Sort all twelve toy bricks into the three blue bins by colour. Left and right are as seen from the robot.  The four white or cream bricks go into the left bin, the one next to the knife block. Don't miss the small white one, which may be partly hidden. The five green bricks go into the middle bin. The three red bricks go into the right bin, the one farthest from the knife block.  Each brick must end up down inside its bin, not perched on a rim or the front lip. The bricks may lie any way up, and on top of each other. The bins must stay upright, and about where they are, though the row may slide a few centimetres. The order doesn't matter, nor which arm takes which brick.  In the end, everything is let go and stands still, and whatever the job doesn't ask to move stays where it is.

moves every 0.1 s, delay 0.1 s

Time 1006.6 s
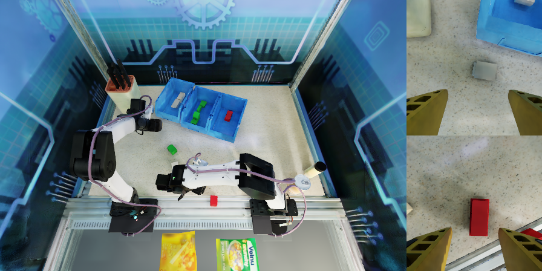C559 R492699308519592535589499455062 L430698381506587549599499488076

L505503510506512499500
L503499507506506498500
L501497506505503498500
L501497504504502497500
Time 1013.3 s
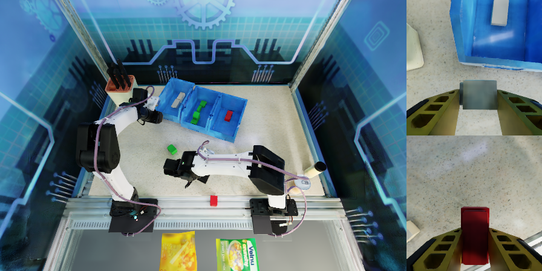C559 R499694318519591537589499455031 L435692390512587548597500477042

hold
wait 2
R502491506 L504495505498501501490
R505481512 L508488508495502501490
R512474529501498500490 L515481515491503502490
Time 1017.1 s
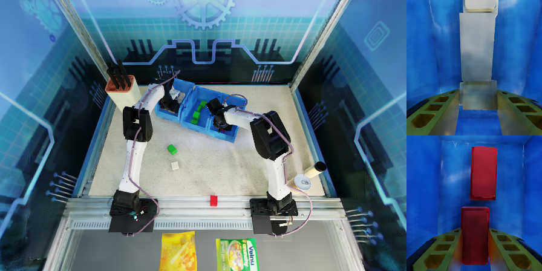C559 R527708389515589543595500468031 L452707413507598518594500467042

hold
hold
R501498500
R501498500
R500498500
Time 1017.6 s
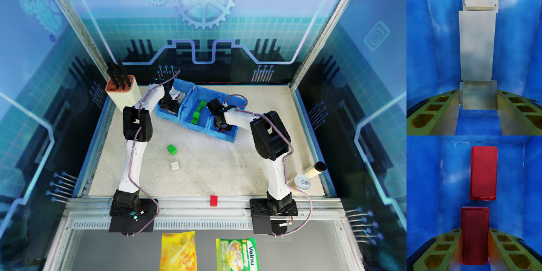C559 R527708388515589543595500468031 L452708413507598518594500467042

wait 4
R500498500500500499514 L500499500500500500514
R500498500500500499513 L500499500500500500507
R500498500500500499511 L500499500500500500506
hold
hold
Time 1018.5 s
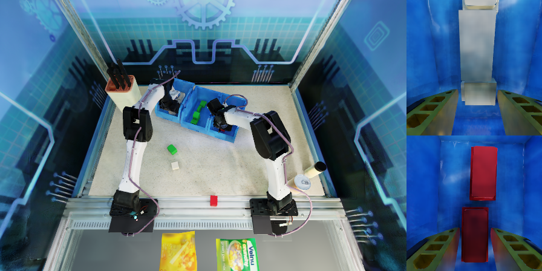C559 R527708388515589543595500468043 L452708413507598518594500467049

R500498501
R499498501
R498485496 L498487495
R496472491 L496476491
R494454479 L494457483
R489437468 L491436478
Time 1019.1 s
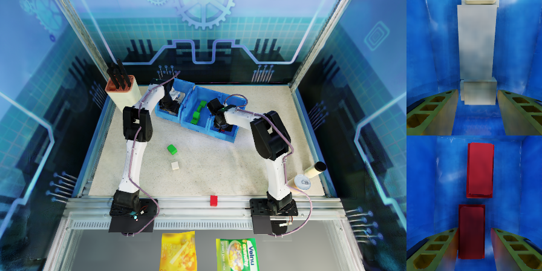C559 R528707387517590541595497468043 L452708411506598516594499467049

R484430451504500502500 L493426464503500499500
R485435438503501502500 L495429452504500499500
R489455424 L501454435
R495476414498503498500 L509474432
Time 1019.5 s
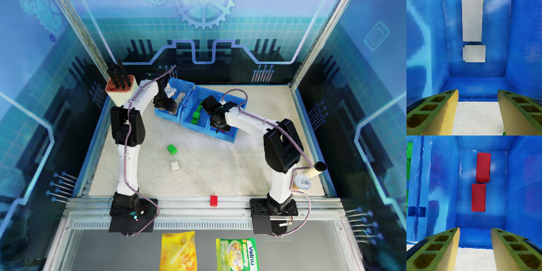C559 R520683371511588547596504471043 L449689395506599515594499467049

R499495409496502496508 L516490433505496499505
R499502410496501496508 L518495438509491498505
R500506413497499498513 L517495443513484498508
R500508415498498499509 L516494446516478498506
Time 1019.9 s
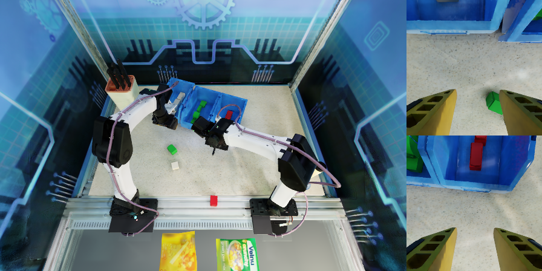C559 R515682342510590543597500476054 L454690367503599513596500470056

R501512416498497499513 L516494448517474497509
R500514418499496499508 L515497448517472497506
R501518419499496499505 L514499446517470497500
R502519421499497499500 L513501445516469497500
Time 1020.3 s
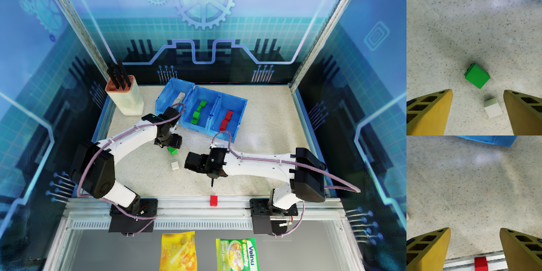C559 R511686317506591542599500486066 L459691347499597522599504487064

R503519430498497499500 L510502450516468497500
R504520438498498499500 L507503456515466497500
R508525453497500497500 L500508475513469497500
R510529463497500495500 L495513491511473498500
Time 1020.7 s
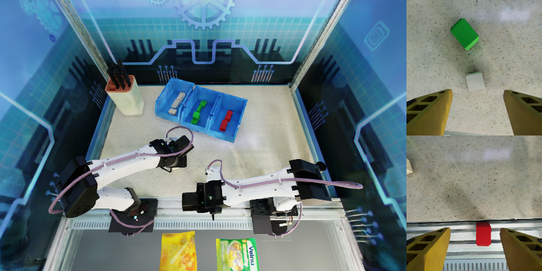C559 R507690292498591542600504497067 L466695325494594534599503511064

R511527478498502495500 L490512503508480498500
R509523487498502497500 L493510508507487499500
R508517493498503497500 L497505508505493499500
R508514495498502497500 L498502507504496500500
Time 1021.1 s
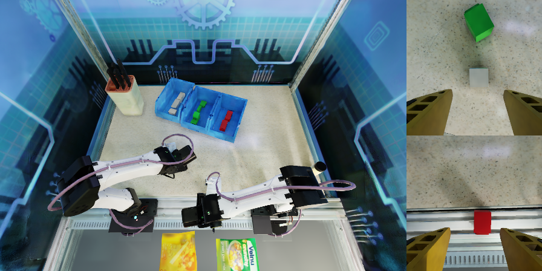C559 R508695287499591541600502496067 L464698325490593536596500527064

R508512495498501497500 L498501505503498501500
R509511496499501496500 L497501504503499501500
R510511496499500496500 L496501504
R510511496499500496500 L496500504
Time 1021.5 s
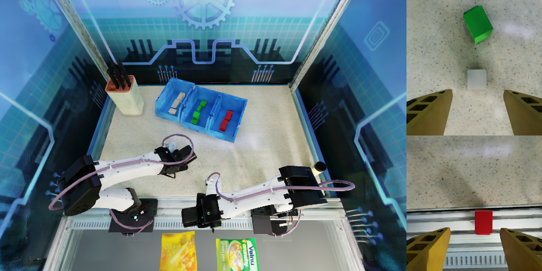C559 R508695287499591541600503495067 L465698326490592537596500528064

R508509496499500496500 L497500503
R505506497 L498499502
R502502498
hold
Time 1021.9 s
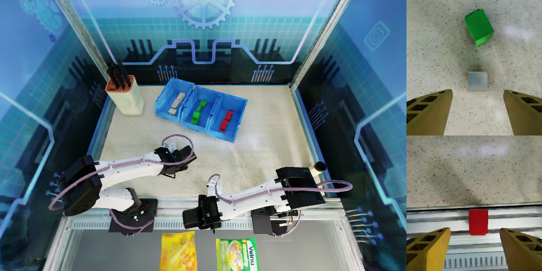C559 R510698286502591540600500495067 L464698326489592539596500528064

hold
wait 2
R502506500 L501506500
R503513500 L501513500
R503523503 L501522503
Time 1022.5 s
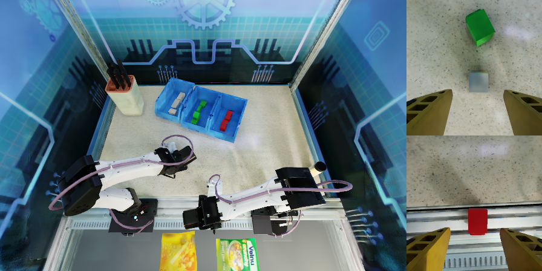C559 R511699286503591540600499495067 L464700326489591539596500528064

R501529506 L501529506
R498525506 L502526508
R494518506499501503500 L503519509
R491509505499500504500 L505510509
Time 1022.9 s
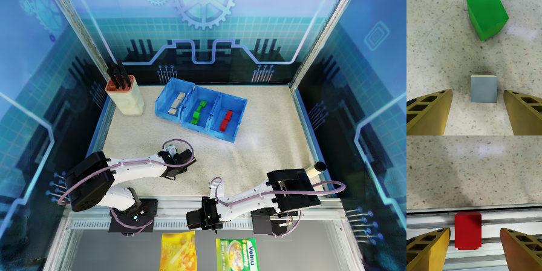C559 R513707286505591541600497495067 L462707326487592538596501529064

R492505505499500503500 L504506506
R495503505 L502504504
R497502505 L500504502
R499502505500500500479 L499504501498501501479
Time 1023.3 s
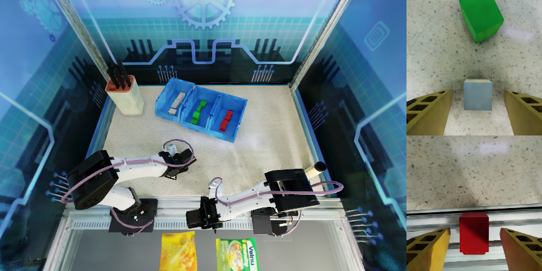C559 R512708286502592540600500495067 L464708328489591540596499529064

R499501504500500499479 L498503501498501502479
R500501504500499499489 L498503500498501502489
R499501504 L499502500
R499500502
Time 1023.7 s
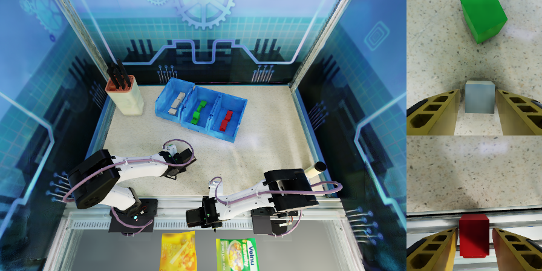C559 R512709287503592540600499495047 L463709328488591539596500529044

hold
R500500500500500500482 L502500500499500499482
R500500500500500500482 L502500500499500499482
R500499500500500500490 L502500500500500499491
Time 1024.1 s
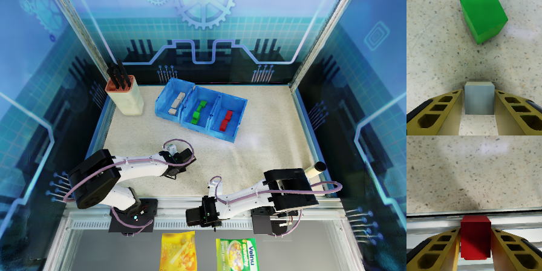C559 R511709288503592540600499495031 L463709328488591539596501528031

L503500500500500499495
L502500500500500499495
L502500500499500499495
R500491501500501500470 L502491501499500499470
R500483503 L501483501
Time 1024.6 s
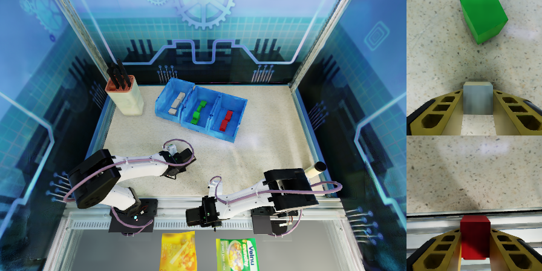C559 R511709288503592540600499495031 L463709328488591539596501528031

R502469511 L501468508500502499490
R502456518 L498455513500503500490
R501453522 L496455516500504500490
R502458522 L493462514499506502490
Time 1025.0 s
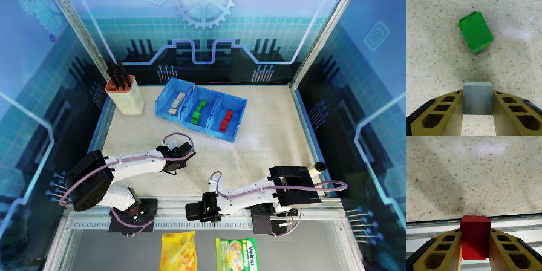C559 R512701292503592539600500493031 L465699334491591540596497528031

R505471516 L491476507498506503490
R504478511501497499490 L492483503498506503490
R501482506501497500490 L495487500499504502490
R498483503501498502490 L498488499500503501490
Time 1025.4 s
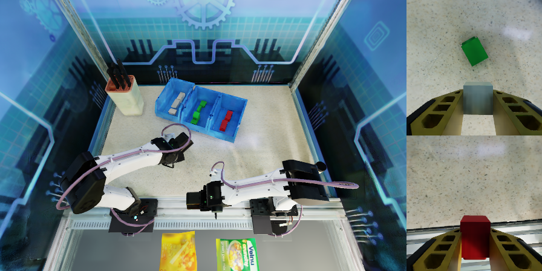C559 R514698297505592539600497494031 L462696336490592538597501524031

R497484502501499503490 L500488499
R496484502501499503490 L500489500
R496484502501499504490 L501489500
R496484502501500504490 L501489500
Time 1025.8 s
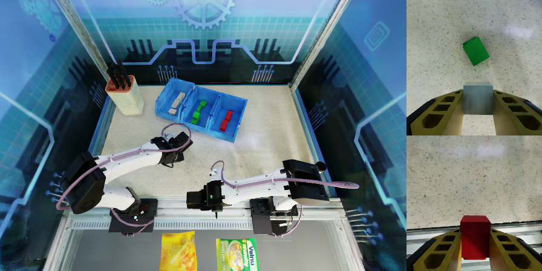C559 R514697297506592539600496495031 L462695336489592537597502523031

R496486502501500503490 L501490500
R498492502 L500494500
R501498502 L500498499
R502500501
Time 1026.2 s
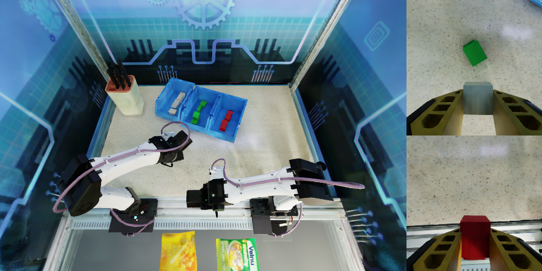C559 R512693297503592539600499495031 L462693336491592538597500523031

hold
hold
hold
hold
R502497513501501500490 L498496512500503500490
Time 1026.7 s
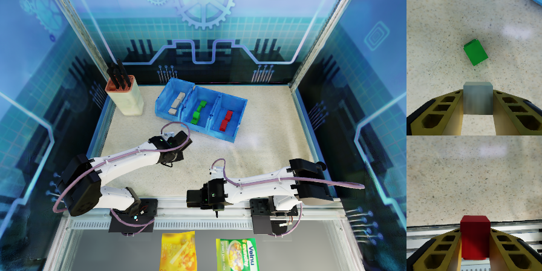C559 R513693297503592539600499495031 L462693336490592538597501523031

R504494525501503500490 L496491523500505500490
R507490543502505500490 L493486540499510499490
R508486554502505501490 L492485550498514500490
R507484563502504501490 L492486558497517501490
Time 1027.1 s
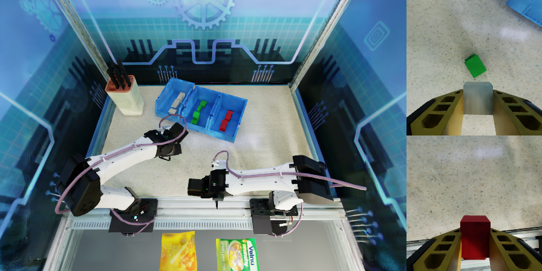C559 R516692309508591540599497487031 L459687346493592540598499519031

R504482569503502501490 L494488561496520501490
R501481572503501502490 L494487563496522501490
R499483574504500502490 L493488563495523501490
R498487575503500501490 L494492563495523501490
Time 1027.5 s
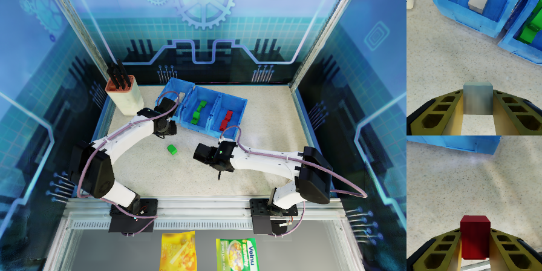C559 R521684332511591541597499477031 L455680369498592540600500505031

R498492576503500500490 L494498563494522501490
R499497577502500500490 L495509562494522500490
R499500579502501501490 L496518561493521500490
R498509579502501501490 L498534557493521500490
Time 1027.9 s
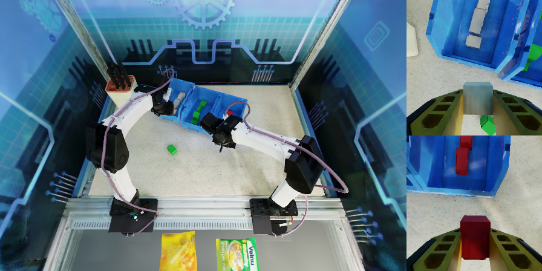C559 R526680356516590542595497470031 L452676392503592539599502487031

R497517579502501502490 L501545554493521500490
R495530567502500502490 L503554542494518499490
R493539558502499503490 L505557534494514499490
R489542541502497504490 L506551523496509498490
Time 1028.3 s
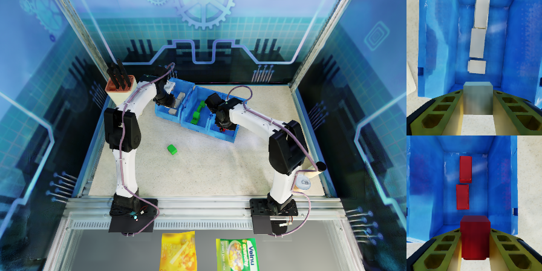C559 R529684375520589541594495465031 L451687407507594534596502473031

R486541532502497505490 L506544521499506497490
R484534524503497506490 L505535516500503497490
R485531517502497506490 L504529517501502497490
R487529512501498505490 L504525515502501497490
